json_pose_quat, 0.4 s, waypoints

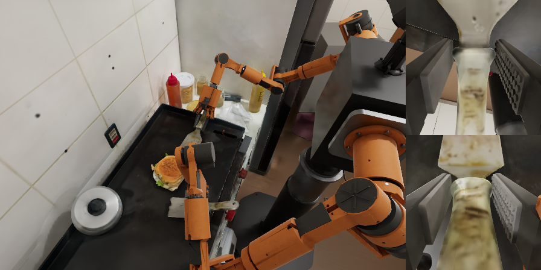R 532 -57 240, 10 67 -73, 99 -14 0, 34. L 362 296 238, -22 -7 -97, 32 -95 -1, 35. Camera 253 632 1072, 23 -60 -77, -94 -35 0
{"right": {"position": [0.532, -0.057, 0.240], "rotation": [0.238, -0.702, -0.611, -0.276], "gripper": 0.034}, "left": {"position": [0.362, 0.296, 0.238], "rotation": [0.016, 0.980, 0.159, -0.117], "gripper": 0.035}}

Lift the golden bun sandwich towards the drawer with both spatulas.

{"right": {"position": [0.534, -0.056, 0.242], "rotation": [0.239, -0.702, -0.611, -0.278], "gripper": 0.000}, "left": {"position": [0.393, 0.321, 0.237], "rotation": [-0.001, 0.994, 0.059, -0.097], "gripper": 0.000}}
